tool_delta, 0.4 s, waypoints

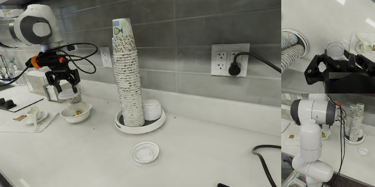R -355 252 698, 1 100 3, -99 1 15, 73. Camera 423, -4 39 92, 99 11 0

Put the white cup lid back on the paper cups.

R392556505499504502460
